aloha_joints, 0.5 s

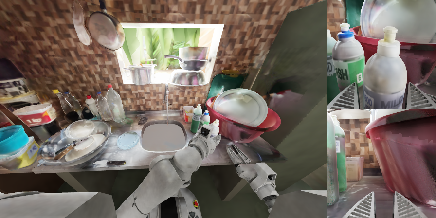R joints -126 -43 2 -101 37 46 -6, 261 -398 176, 100 4 0, 4 -100 0, 29. L joints 72 9 56 -138 -12 54 22, 274 -250 290, 71 -65 -27, -68 -74 0, 78. Base. Camera -118 27 679, 86 0 -50, 0 -100 0
[1.263, 0.158, 0.970, -2.408, -0.205, 0.943, 0.378, 0.65, -2.194, -0.751, 0.033, -1.755, 0.645, 0.811, -0.104, 0.24, 0.000, 0.000, 0.000]

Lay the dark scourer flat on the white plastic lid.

[1.431, 0.349, 0.805, -2.655, -0.247, 0.969, 0.369, 0.70, -2.194, -0.751, 0.033, -1.755, 0.645, 0.811, -0.104, 0.25, 0.000, 0.000, -0.001]
